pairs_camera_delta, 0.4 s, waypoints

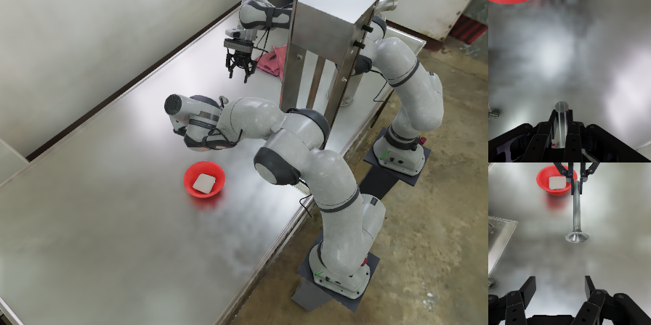R -28 -378 1382, -21 86 46, -91 -34 23, 70. L -154 -178 1320, 21 3 98, -91 -37 20, 17. Camera 1198, -1 -52 -85

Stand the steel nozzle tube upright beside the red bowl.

R: position x=+128 y=-59 z=-6 rotation rx=+4.9 ry=+4.7 rz=+0.8 grip=+1 | L: position x=-48 y=+80 z=-84 rotation rx=-17.0 ry=-11.1 rz=+19.1 grip=-17
